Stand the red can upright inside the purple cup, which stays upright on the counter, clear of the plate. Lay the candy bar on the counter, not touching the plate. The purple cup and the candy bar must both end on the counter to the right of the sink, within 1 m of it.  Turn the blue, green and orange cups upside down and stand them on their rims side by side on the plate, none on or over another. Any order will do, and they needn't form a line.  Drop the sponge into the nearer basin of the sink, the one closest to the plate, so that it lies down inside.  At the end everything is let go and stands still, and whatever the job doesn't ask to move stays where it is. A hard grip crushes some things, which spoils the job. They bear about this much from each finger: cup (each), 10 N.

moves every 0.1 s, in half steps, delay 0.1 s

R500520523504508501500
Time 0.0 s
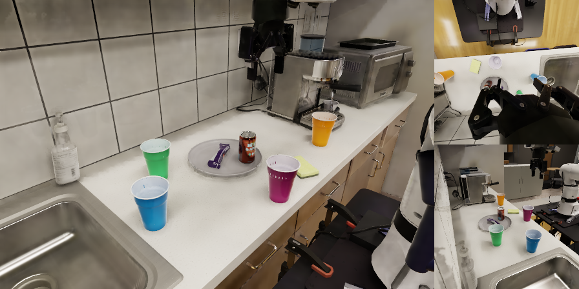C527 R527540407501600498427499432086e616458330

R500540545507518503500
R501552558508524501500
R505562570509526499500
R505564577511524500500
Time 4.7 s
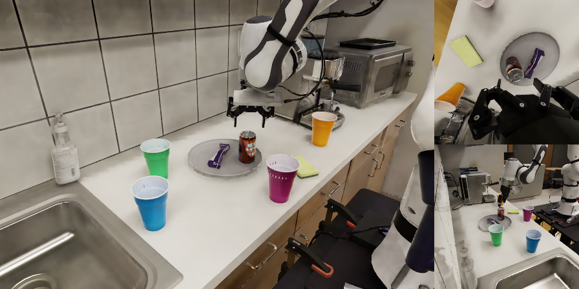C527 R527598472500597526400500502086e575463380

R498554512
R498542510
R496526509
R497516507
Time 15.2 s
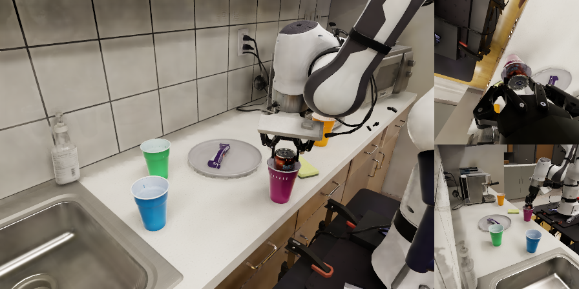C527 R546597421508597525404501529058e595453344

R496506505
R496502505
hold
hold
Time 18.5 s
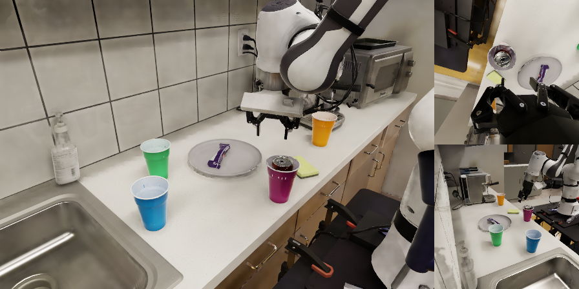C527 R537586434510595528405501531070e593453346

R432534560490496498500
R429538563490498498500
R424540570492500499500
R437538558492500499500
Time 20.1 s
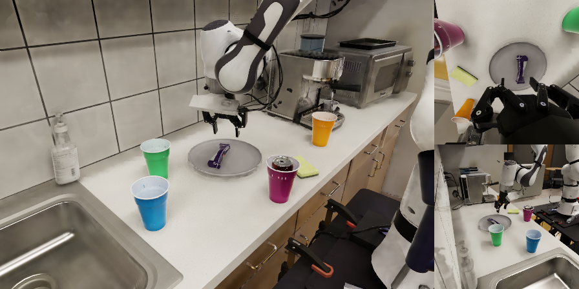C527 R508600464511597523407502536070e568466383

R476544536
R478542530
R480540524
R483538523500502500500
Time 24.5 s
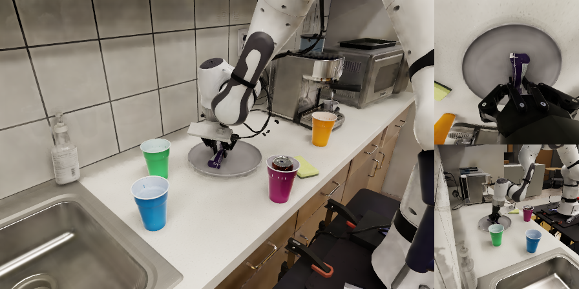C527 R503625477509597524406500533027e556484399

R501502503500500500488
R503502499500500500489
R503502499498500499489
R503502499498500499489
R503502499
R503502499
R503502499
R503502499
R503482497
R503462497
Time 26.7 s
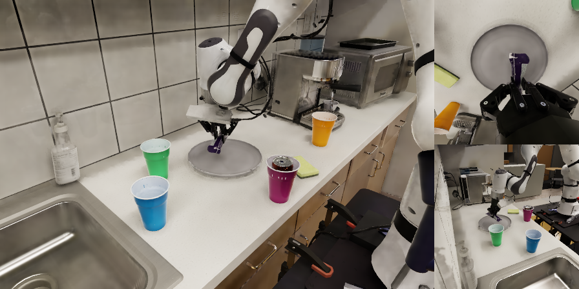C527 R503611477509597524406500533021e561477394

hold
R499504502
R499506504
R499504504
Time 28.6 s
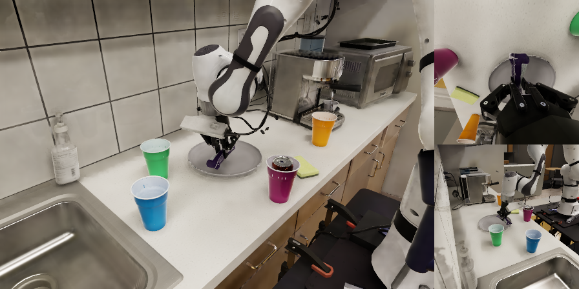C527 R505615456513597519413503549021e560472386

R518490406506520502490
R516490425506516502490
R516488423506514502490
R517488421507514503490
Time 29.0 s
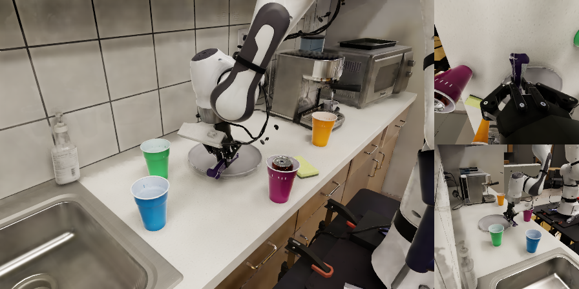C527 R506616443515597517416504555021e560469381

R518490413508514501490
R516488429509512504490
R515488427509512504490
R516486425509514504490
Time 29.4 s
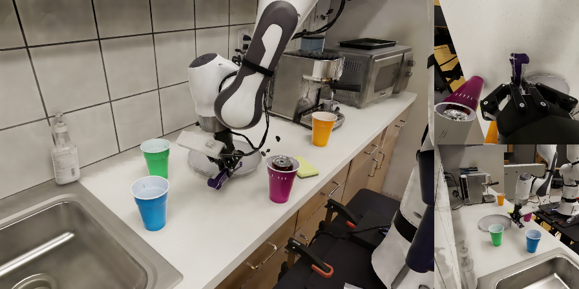C527 R507616431518597516419505559021e561466376

R517488415509516504490
R514486430509512505490
R512488428509512505490
R512488423509514505490
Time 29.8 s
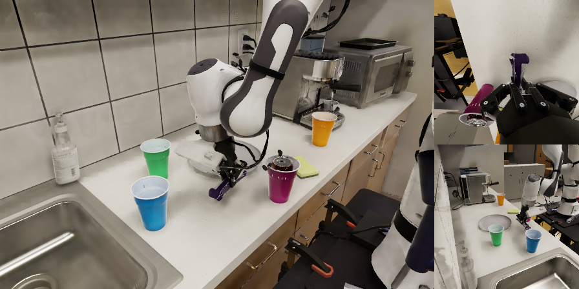C527 R509617419519597516423505564021e562464372

R514490413508516507490
R510488429506514507490
R509488424506516507490
R508488422507518505490
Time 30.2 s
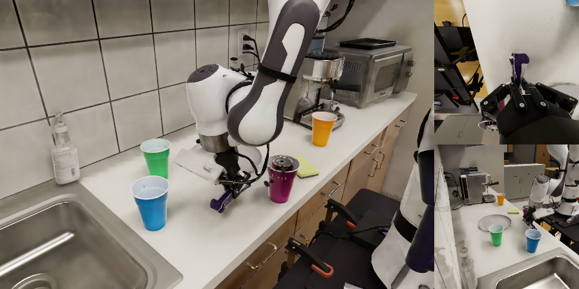C527 R511618408520597516427504568021e563463368

R510490416507520505490
R509490424507520505490
R508504450505514504490
R505514474505510504490
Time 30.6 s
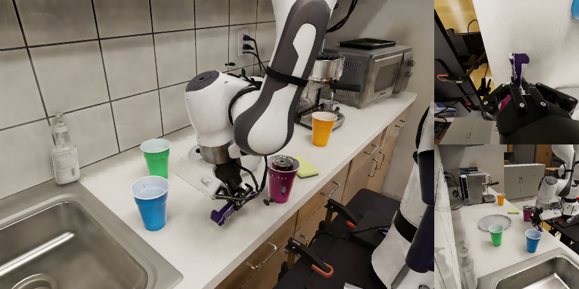C527 R512619397521596516432503573021e563462364

R504522491503508503490
R499524497504506506490
R496526500504504506490
R493526502504504506490
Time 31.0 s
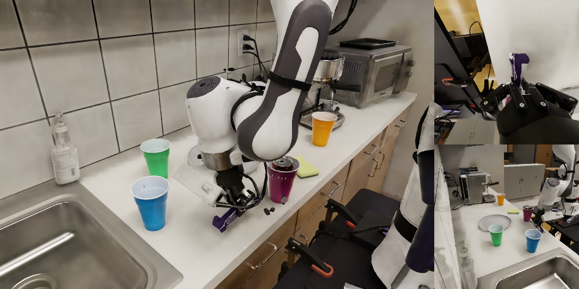C527 R513621394522596516434503575021e562462364

R493526502504504506490
R490524503504502506490
R490518505504502506490
R488518504505502504490
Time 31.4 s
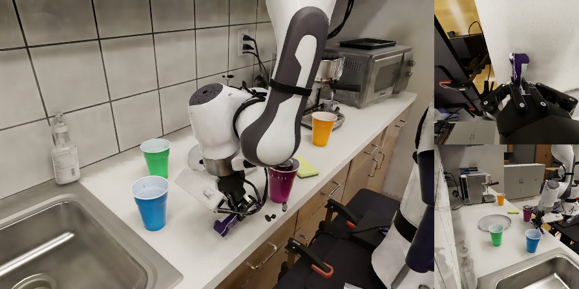C527 R514624394522596515434503575021e560463366

R487518506505502504490
R485514505504502506490
R485510507504502506490
R485506507504502506490
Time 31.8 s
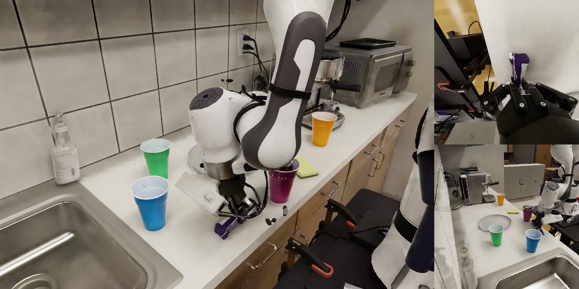C527 R514626394522596515434503575021e558464366

R485504507505502504490
R485504507505502504490
R485504505505502504490
R488504504503502503490
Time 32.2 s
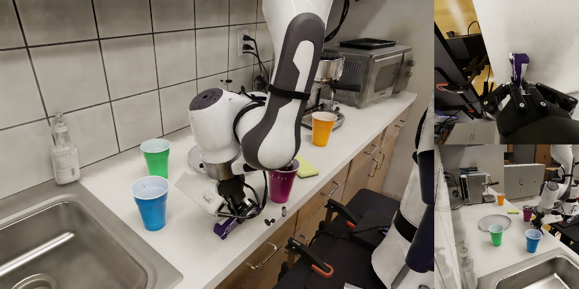C527 R514626394521596516434502575021e558465367

R493504502
R497502501
hold
hold
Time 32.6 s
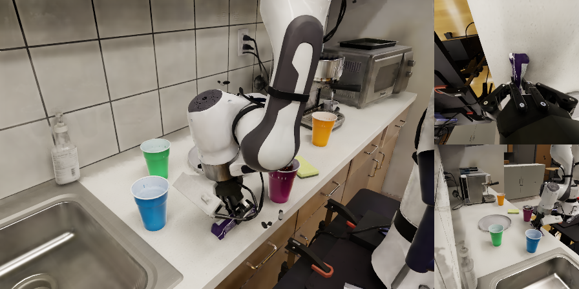C527 R512627395520596517435501576021e557465367

hold
hold
R500498500500500500528
R500498500500500500528
R500498500500500500527
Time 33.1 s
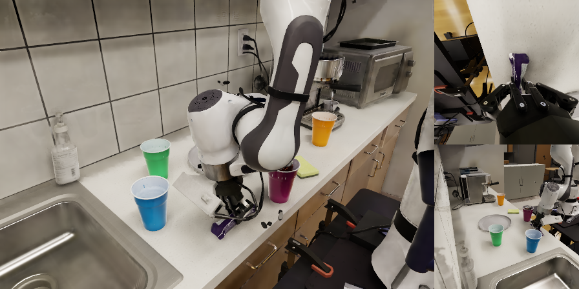C527 R512627395520596517435501576026e557465367

R500498500500500500519
R500498500500500500511
hold
hold
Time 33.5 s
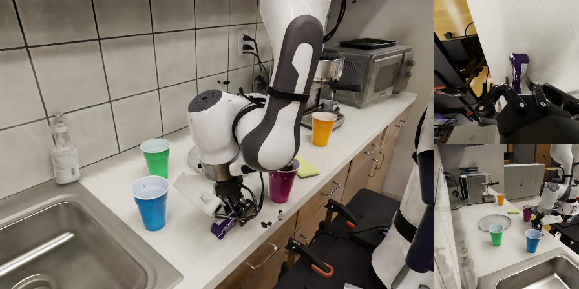C527 R512627395520596517435501576049e557465367

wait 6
R500460500500500500510
R500420500500500500510
R527388519500496506534
R556370538500492511526
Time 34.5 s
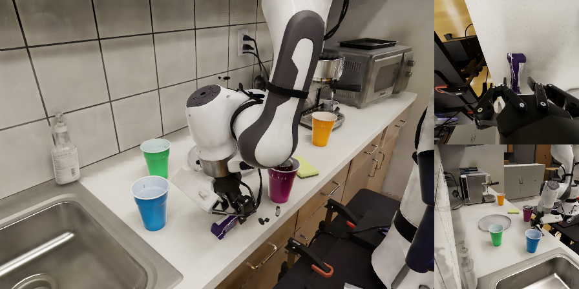C527 R511624395520597517436500576060e558464366

R589364553496490509525
R608366558492488503517
R614374560490484498508
R610382559486478497500
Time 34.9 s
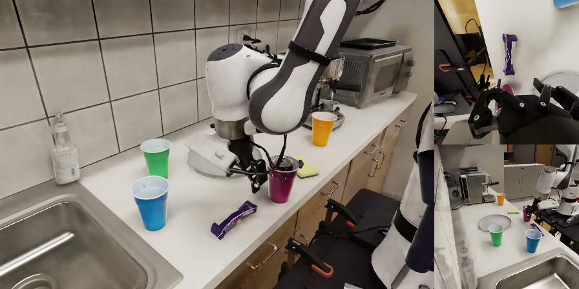C527 R519605405515597517433498574086e579456358

R601410555484472498500
R592434552481466499500
R577460540481468499500
R571482540479462499500
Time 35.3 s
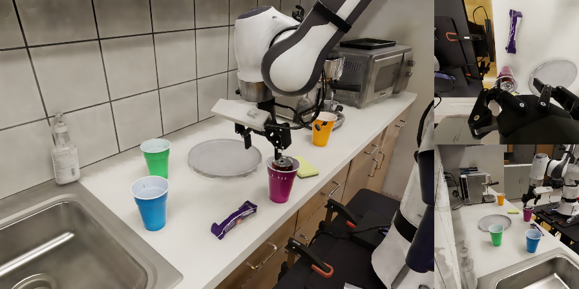C527 R532591416514598513424502565086e595453351

R565498542478456500500
R564510550476450502500
R563518558477448504500
R561526566479448505500
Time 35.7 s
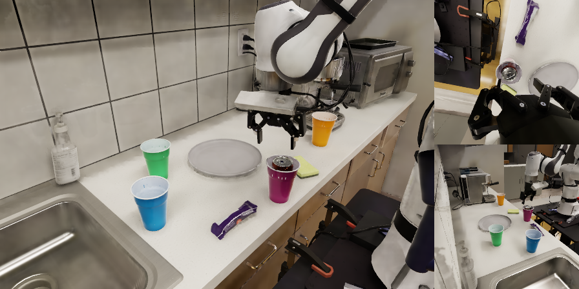C527 R541590423512599507412507547086e599453352

R558534573483450504500
R542532559488462504500
R540538562489462502500
R542540565490460503500
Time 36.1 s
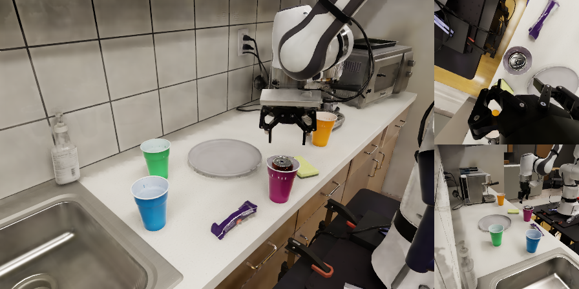C527 R550593432508600501403507525086e598454356

R540538564490464503500
R547544569493464502500
R549548574495462502500
R550548572495464502500
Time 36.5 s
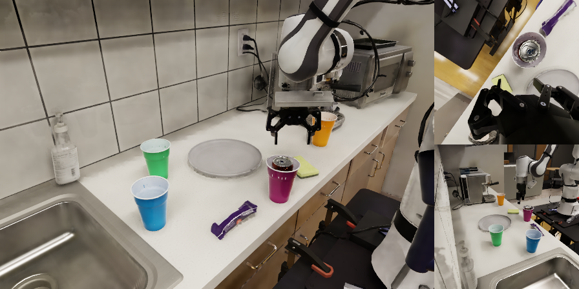C527 R555598440505600498400505507086e592455362

R553550574497462503500
R553548574497462503500
R549544568499466502500
R539536555500474500500
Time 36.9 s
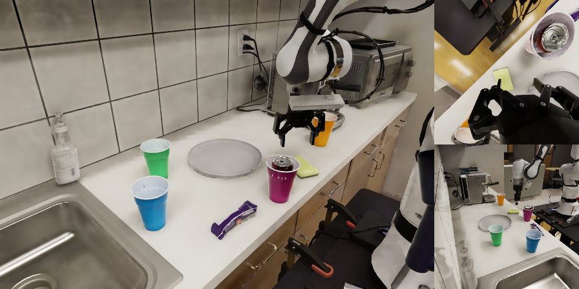C527 R562604448503600497401503489086e585457369

R532532546500476500500
R524528539501478503500
R521524536503480503500
R520522533503482503500
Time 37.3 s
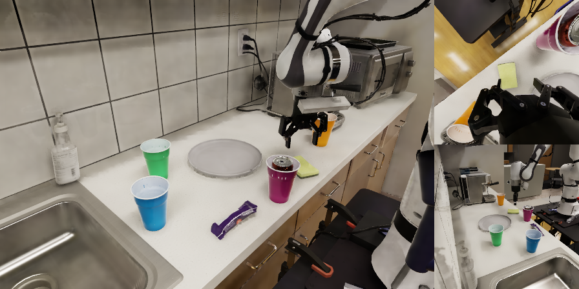C527 R567607454503600498402502478086e581459375

R517520528501484503500
R514518525501486503500
R512516524501488503500
R512516524501488503500
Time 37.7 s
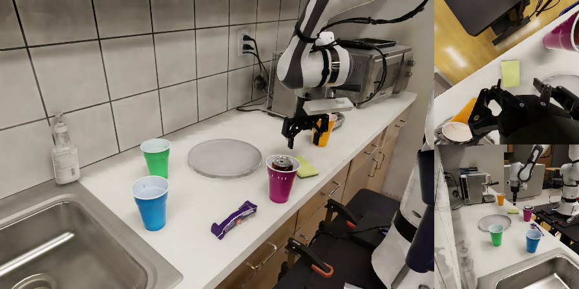C527 R569609457502600499404501472086e579460377

R511516521501490503500
R508514518501492503500
R506512513
R504510512
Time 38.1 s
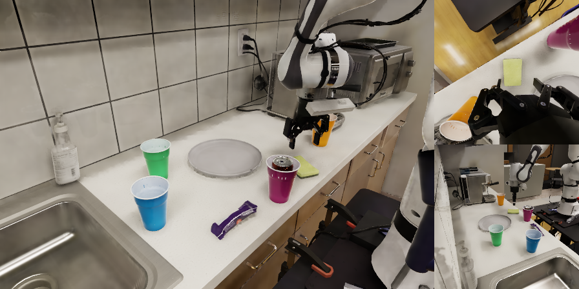C527 R571610459501600500405501468086e579461379

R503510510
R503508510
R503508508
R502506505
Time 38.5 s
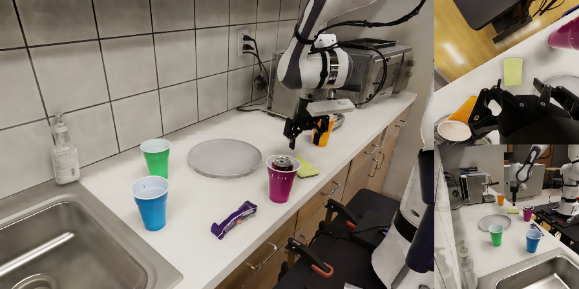C527 R571610459500600500406500467086e579462380

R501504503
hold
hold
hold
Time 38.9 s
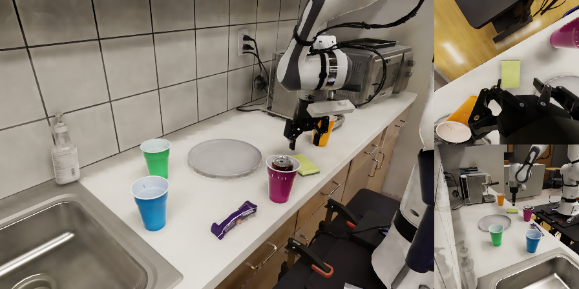C527 R571611460500600500406500467086e578462381

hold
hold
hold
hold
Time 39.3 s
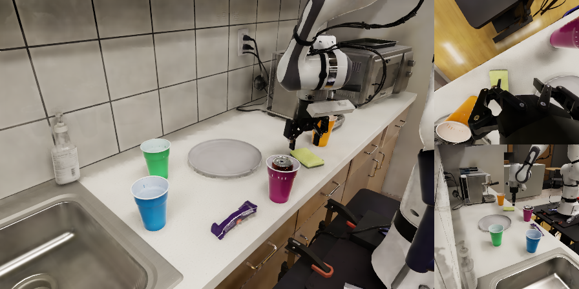C527 R571611460500600500406500467086e578462381

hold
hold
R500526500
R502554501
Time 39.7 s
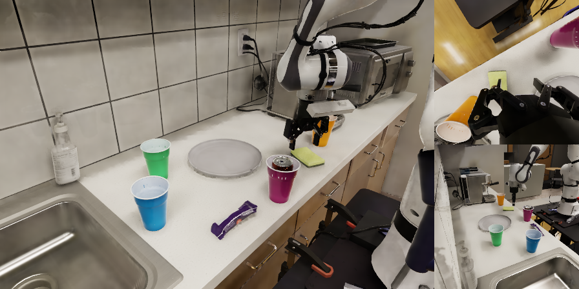C527 R571611460500600500406500467086e578463381

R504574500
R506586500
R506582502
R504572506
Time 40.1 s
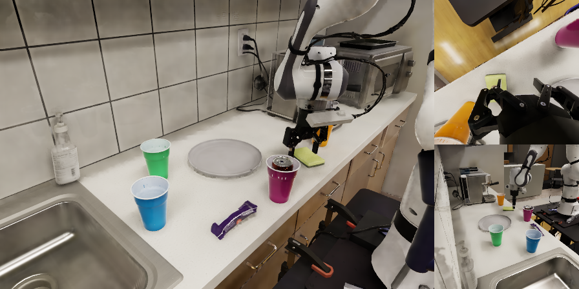C527 R571620459499600500405499467086e575466386

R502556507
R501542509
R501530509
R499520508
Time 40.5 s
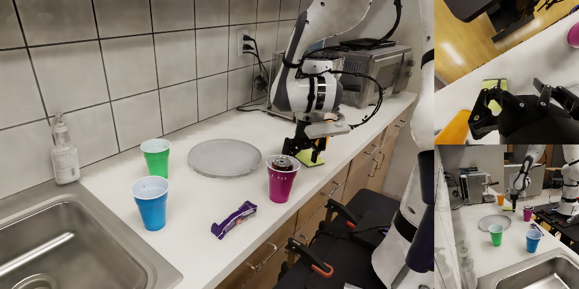C527 R571628459500600500406500467086e572470392

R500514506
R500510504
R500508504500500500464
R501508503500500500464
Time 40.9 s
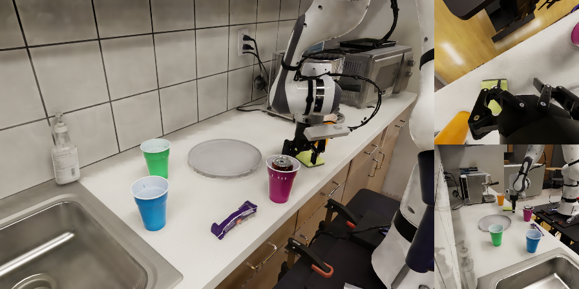C527 R571629460500600500406500467084e572472394

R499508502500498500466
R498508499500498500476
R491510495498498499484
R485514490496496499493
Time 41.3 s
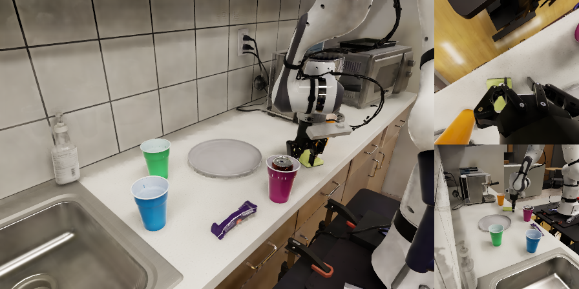C527 R573628462500600502405500468053e573471394

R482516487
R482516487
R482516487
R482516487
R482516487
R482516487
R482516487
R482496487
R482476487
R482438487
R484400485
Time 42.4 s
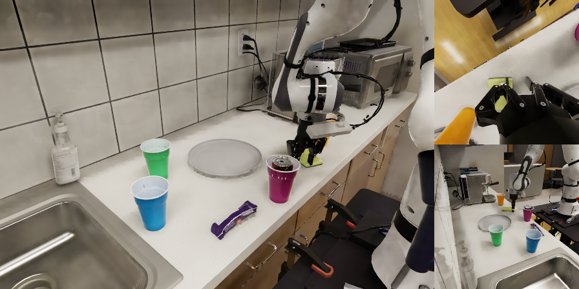C527 R573627462500600502406501467049e573470393

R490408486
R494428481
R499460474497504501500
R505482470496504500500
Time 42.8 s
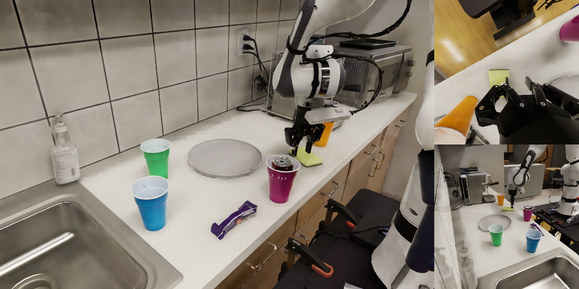C527 R571617464500600502406501465049e574466386

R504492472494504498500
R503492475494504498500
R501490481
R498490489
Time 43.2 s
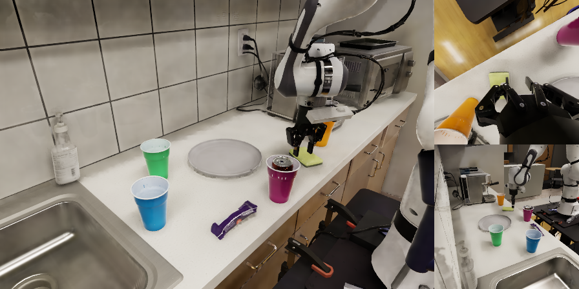C527 R571616461500600500406500466049e575465385

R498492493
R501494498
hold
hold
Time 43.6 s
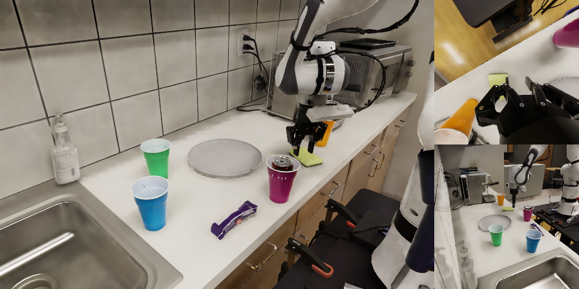C527 R571615460500600500406500467049e576464383

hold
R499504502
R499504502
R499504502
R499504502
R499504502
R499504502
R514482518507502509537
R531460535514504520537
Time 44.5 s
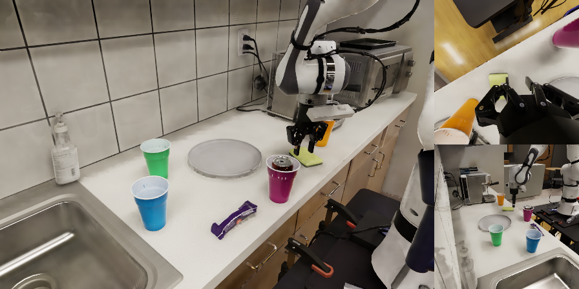C527 R571615460500600500406500467051e577463383

R542456548521502523534
R545458551526500521525
R538468547528498515517
R525486535525496507509
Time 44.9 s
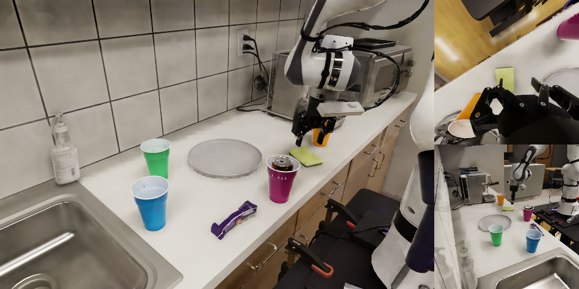C527 R577610466491599507405494470081e581462383

R516498525523494502500
R511504521518494498500
R512508519517494496500
R516512521515496495500
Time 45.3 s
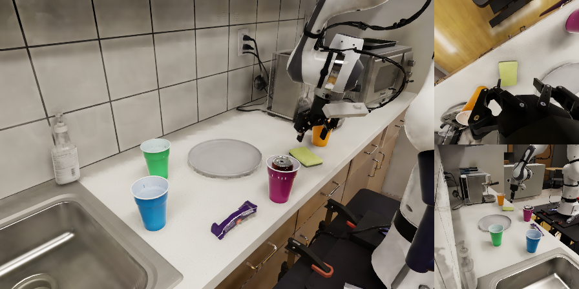C527 R578609470488598516406494468086e583462383

R520514520515496495500
R522516521513496494500
R521514519511496493500
R518512515508498495500
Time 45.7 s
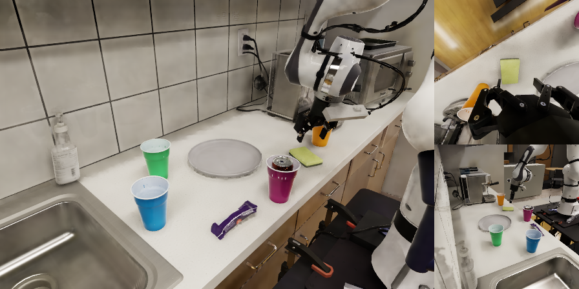C527 R579610472489597521406497466086e583463384

R514508514506498496500
R513506511505498498500
R513504511505498498500
R512504513505498498500
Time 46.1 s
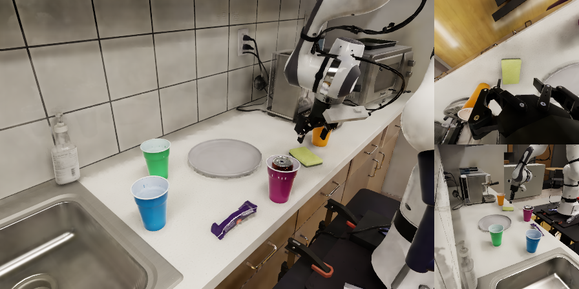C527 R580611472490597523406498466086e582463385

R511504511
R505504508
R502504507
R499502504
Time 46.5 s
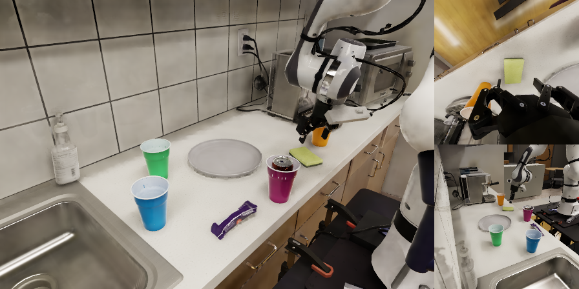C527 R581611473491597524406500465086e583464386

hold
hold
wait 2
R498524506
R497550514
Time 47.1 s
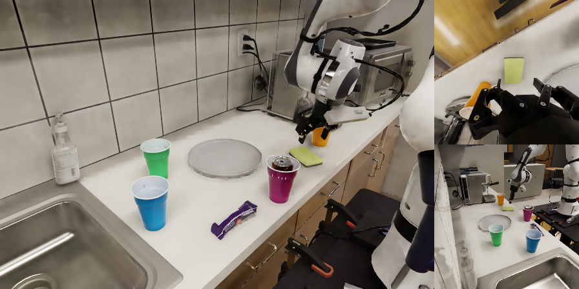C527 R581611474491597525406500465086e582465387

R497570520
R498582523
R498578523
R498570523
